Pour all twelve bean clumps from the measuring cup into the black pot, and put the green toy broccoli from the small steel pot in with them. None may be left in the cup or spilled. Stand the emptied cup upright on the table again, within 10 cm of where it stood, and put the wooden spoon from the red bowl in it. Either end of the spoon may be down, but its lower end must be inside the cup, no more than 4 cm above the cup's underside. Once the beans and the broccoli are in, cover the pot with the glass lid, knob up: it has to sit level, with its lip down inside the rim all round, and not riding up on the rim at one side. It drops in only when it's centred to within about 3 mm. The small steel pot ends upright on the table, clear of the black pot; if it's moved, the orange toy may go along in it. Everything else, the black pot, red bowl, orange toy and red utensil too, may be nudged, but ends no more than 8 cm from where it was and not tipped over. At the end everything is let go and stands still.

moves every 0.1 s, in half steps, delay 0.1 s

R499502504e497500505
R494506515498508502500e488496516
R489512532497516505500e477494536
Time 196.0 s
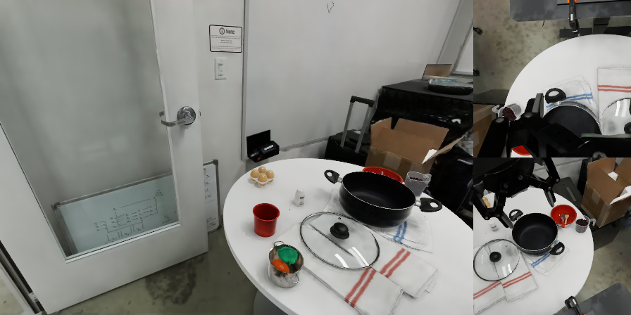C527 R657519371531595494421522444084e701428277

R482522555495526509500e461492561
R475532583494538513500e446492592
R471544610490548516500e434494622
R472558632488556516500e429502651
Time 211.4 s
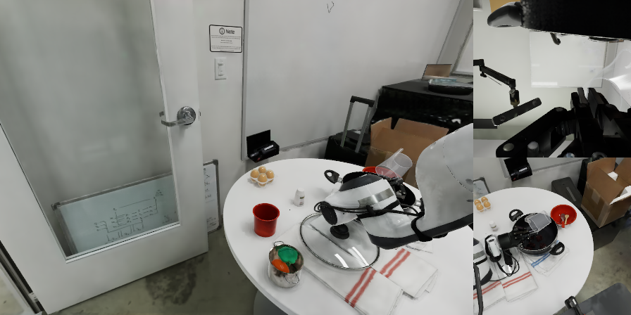C527 R641604419587499549451501587004e616519308

R489506508
R491508506
R492508503
R496508503
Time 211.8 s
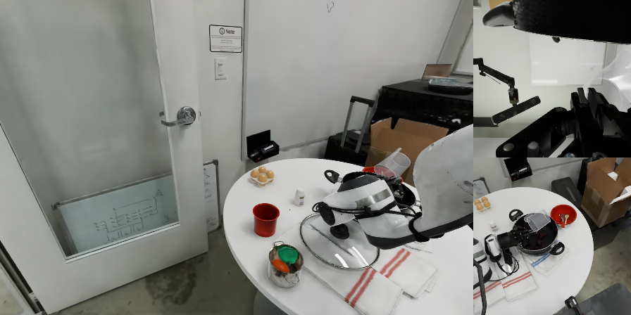C527 R640604419587498549450500587004e617521309

R498504502
hold
hold
R500496502
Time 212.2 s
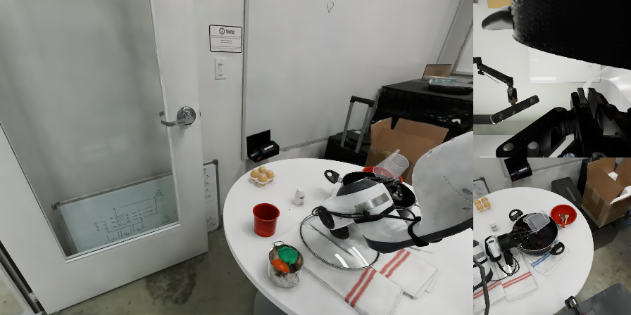C527 R640605419586496550450500586004e617523309

R500496502
R502496500
hold
hold
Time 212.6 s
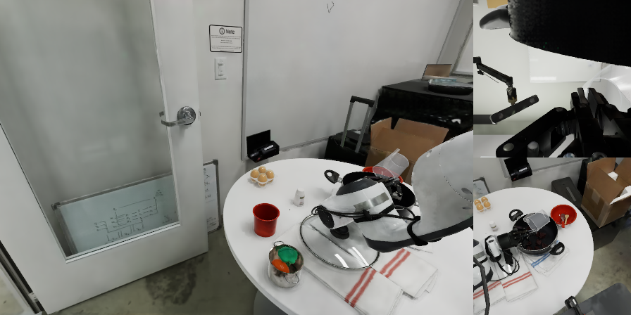C527 R640605420586496550450500586004e617522309

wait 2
R506494501490502514496
R513488504482502529496
R519482505474502541496
R526474500469504549496
R529474493466504552496
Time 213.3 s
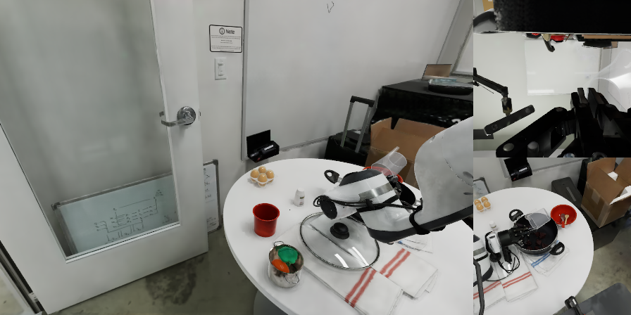C527 R640604423585507552448498586004e617515310

R532476485462504555496
R533480481462504553496
R535482478462504553496
R540484482462502553496
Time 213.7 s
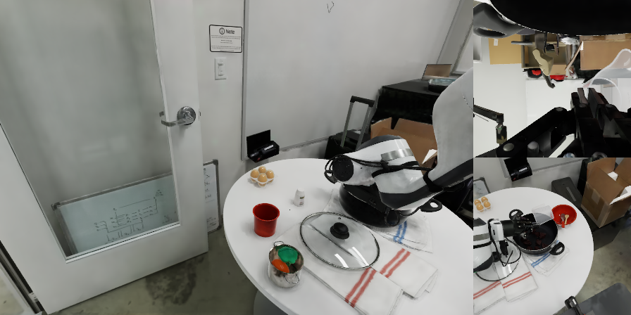C527 R643600426581534548449498586004e618496313

R542484485462502555496
R553484490462502555496
R560484495464502556496
R566486498464500556496
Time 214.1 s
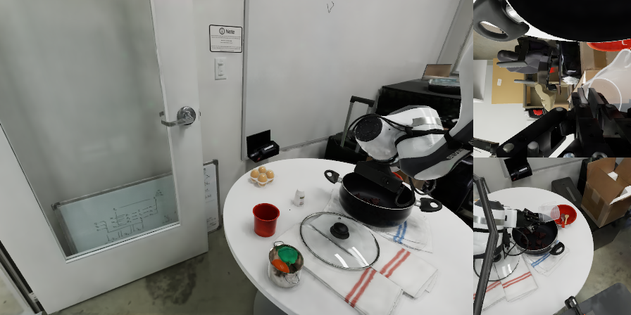C527 R650597429570558541450499587004e626478320

R569488499466500554496
R567490500468500554496
R561490502468500554496
R557488505470500553496
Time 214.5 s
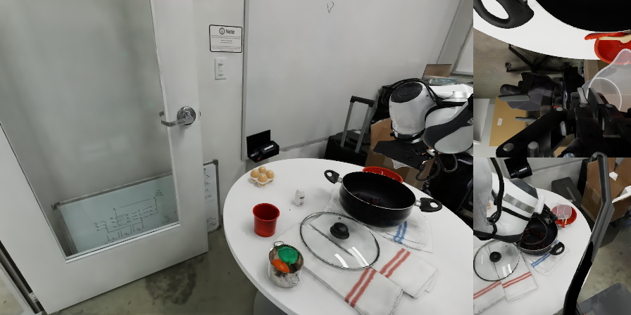C527 R664595434555577531452500588004e641465331

R554484510472498551496
R554482512474498551496
R553482514474496553496
R551486518476496552496
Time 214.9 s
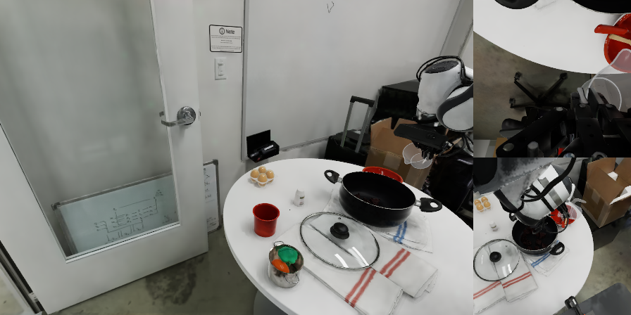C527 R677593438536592517454501589004e661457342

R552486524476496552496
R550492524476498552496
R545498525474498553496
R536510521474498553496
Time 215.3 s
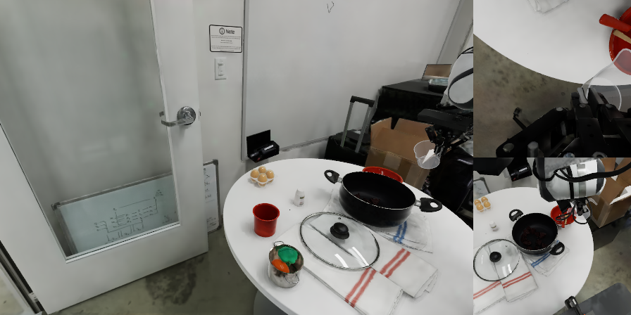C527 R689591442512599505455501589004e681454348

R529520520476498550496
R517544516476498550496
R508566513476498552496
R500588512477498548496
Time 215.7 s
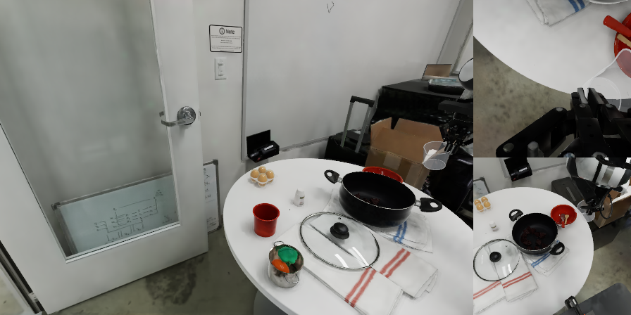C527 R698592443488599492456501590004e696457352

R499602516481500546496
R493610521485500535496
R488612524490500528496
R482608527493498521496
